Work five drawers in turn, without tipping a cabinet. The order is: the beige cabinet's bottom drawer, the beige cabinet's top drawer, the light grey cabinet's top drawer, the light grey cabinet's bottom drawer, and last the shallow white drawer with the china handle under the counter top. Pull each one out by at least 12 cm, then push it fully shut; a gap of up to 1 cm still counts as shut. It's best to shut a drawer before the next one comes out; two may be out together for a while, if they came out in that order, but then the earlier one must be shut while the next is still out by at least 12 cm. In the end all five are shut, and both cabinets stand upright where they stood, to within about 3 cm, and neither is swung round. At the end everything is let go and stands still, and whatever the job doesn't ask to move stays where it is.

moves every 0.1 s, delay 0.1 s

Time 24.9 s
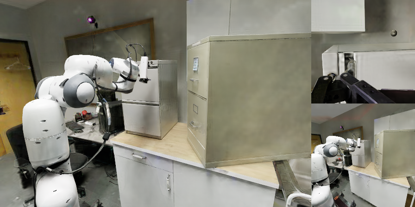C514 R492515534561524575486597480089e421518379

R480501520497490502500
R480501522498490501500
R484499519498492501500
R489499519499494501500
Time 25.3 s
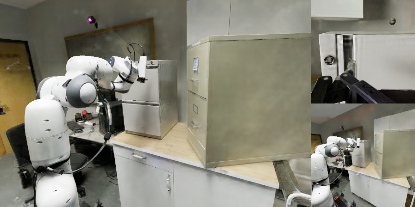C514 R486515538554526580487596477089e422519380

R493499518499495501500
R495499518499496501500
R495499517499496501500
R495499517499497501500
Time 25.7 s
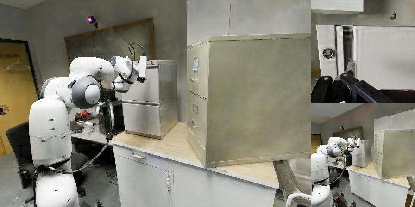C514 R484515542550527582487596476089e424520382

R495499516499497501500
R495500516499497501500
R496500513
R497500510
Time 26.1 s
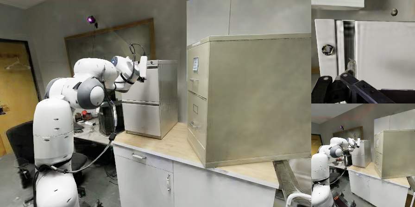C514 R484515545548527583488596476089e426521385

R497500507
R497500505
R496500504
R496500503
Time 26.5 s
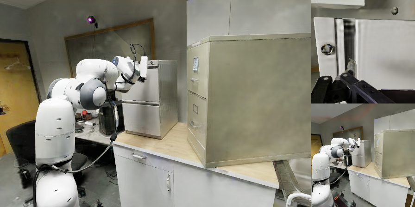C514 R484515547548527584488596476089e427522386

R497500503
R499501501
hold
hold
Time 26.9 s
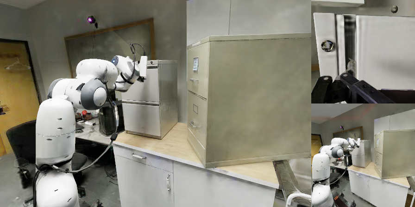C514 R483515548547527584488596475089e427522386

hold
hold
hold
hold
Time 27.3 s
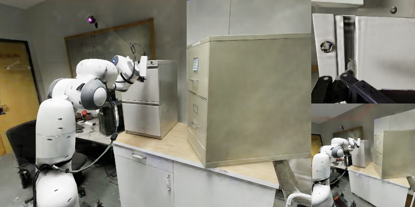C514 R483515548547528584487596475089e427522387

R506499509
R512498519
R514498525
R515499528
R513500525
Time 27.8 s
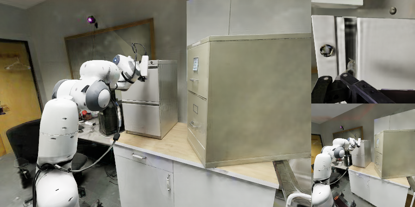C514 R485515551547529583487596474089e430524390

R511499521
R508501516
R506502512
R505502509
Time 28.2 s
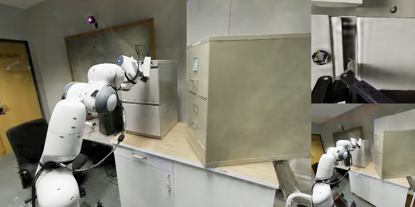C514 R488517557546530583486596474089e434528395

R505502507
R504505505
R504509505
R503519504499501500500
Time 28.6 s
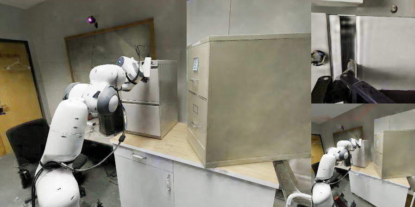C514 R488518558547529584487596474089e434529396

R502529503497501502500
R501539500495501503500
R499549497493501504500
R498549495494500504500
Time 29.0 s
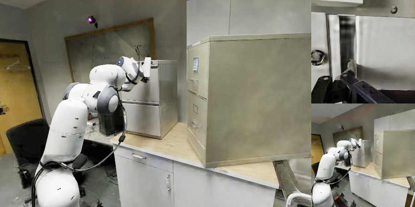C514 R488518558547529583488596473089e434529396

R497549492493500504500
R495552488493500504500
R492554483492501504500
R489556477492501505500
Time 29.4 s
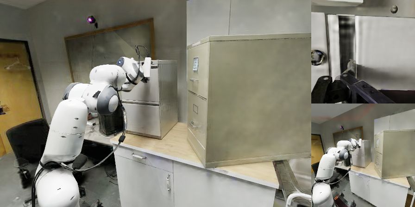C514 R488518557546529584488596474089e434529396

R486557472491501505500
R484557466491501505500
R482557462491502505500
R480557458491502505500
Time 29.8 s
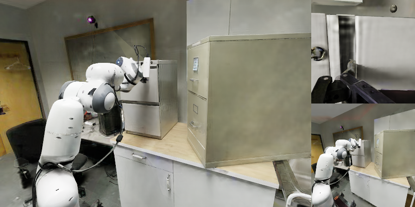C514 R486518553546529584488596474089e432526392

R478557454492502504500
R482557461492502504500
R480557458492502504500
R478557454492502505500
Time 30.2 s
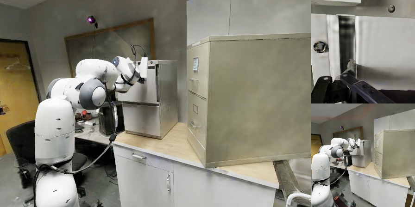C514 R482518546546529584488596474089e426521384

R481557461492502504500
R480557457491502503500
R478557453491502503500
R482557461491502503500
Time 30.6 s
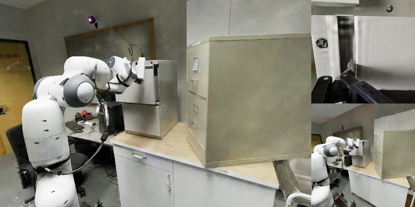C514 R478518538545529584486596474089e418518378

R480557456491502502500
R478557453491502502500
R481557460491501502500
R488544474493501501500
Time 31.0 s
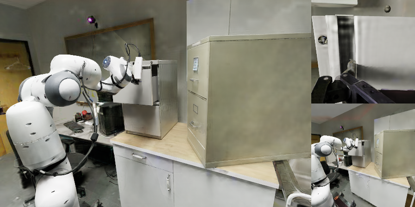C514 R475518530546529584486596474089e411516372

R495530488496501500500
R498513495499501499500
R499496497501500499500
R499496497
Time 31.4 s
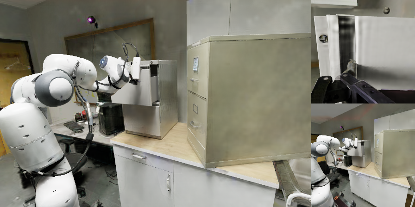C514 R473518527547529583487596474089e407516369

R499497497
R500497497
R501497496
R501497496
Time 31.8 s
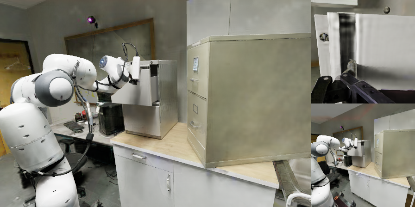C514 R473518527546529584487596474089e407516369

R501497496
R501497496
R501498497
R500498497
R499499498
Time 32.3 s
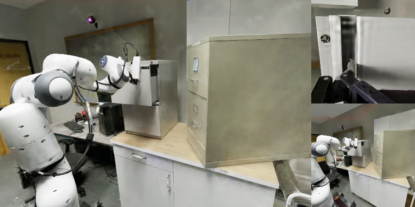C514 R473517527547529584487596474089e407516369

R498500499
hold
hold
hold
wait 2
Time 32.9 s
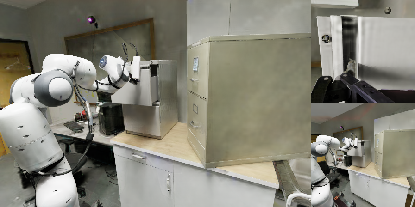C514 R473517527547529584487596474089e407516369

hold
hold
R501501499
R502501499
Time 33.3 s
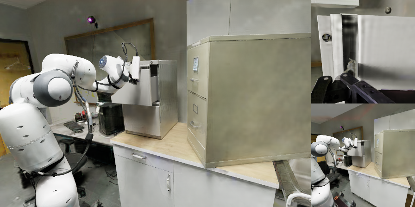C514 R473517526547528584488596475089e407516368

R504500504
R506499508
R509498513
R512498519
R515497527
R518497533
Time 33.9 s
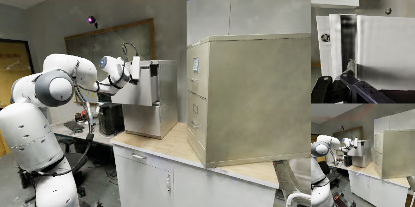C514 R473517527547528584488596475089e408516370

R522497542
R526497550
R529497556
R531497560
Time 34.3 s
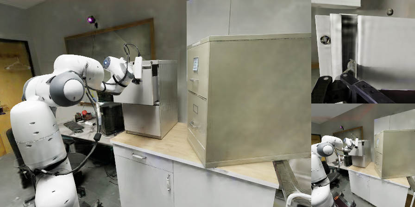C514 R477517534548528583490596474089e415517375

R532497562
R531497561
R526497550
R523497544
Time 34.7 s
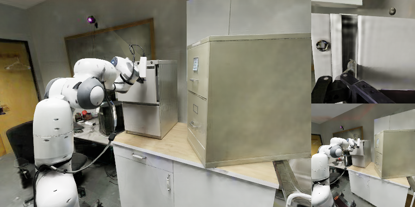C514 R483517547547528584489596474089e426522385

R521497539
R517497530
R516497527
R515497524
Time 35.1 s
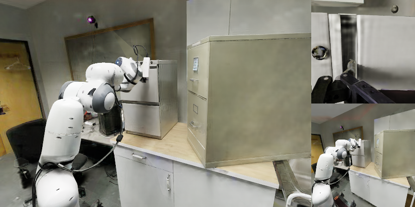C514 R487517555547528584487596475089e433527393

R514498522
R514498521
R512498517
R511498515
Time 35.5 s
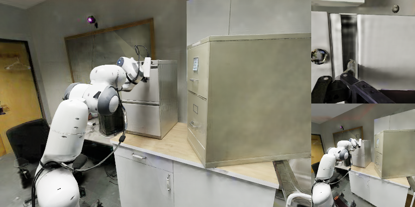C514 R488517558547528584487596475089e435530397

R500500500500500500500
hold
hold
hold
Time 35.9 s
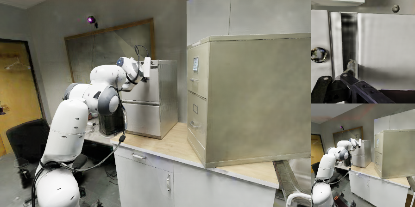C514 R488517558547528584488596475089e435529397

R498501496
R497501493
R494500485
R493499478
R490499470
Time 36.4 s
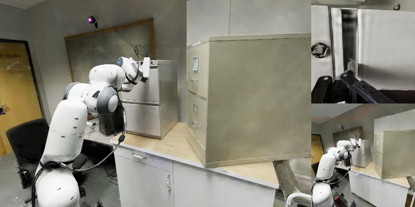C514 R486516558546527585488596476089e434528395

R488501464
R484511462
R481521462498502502500
R480534471498502502500
